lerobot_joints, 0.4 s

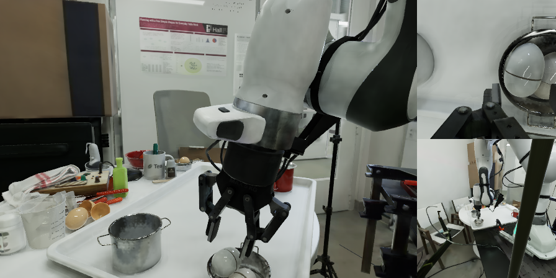R joints 45 37 -24 -143 -34 191 -27, 439 183 90, 24 -2 -97, -97 5 -24, 50. Camera 330 511 309, 39 -90 -17, -92 -40 0
{"j1.pos": 44.5, "j2.pos": 36.6, "j3.pos": -24.4, "j4.pos": -143.0, "j5.pos": -33.5, "j6.pos": 191.4, "j7.pos": -27.0, "grip.pos": 57}

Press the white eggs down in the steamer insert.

{"j1.pos": 44.5, "j2.pos": 36.8, "j3.pos": -24.4, "j4.pos": -142.7, "j5.pos": -33.5, "j6.pos": 191.4, "j7.pos": -27.0, "grip.pos": 57}
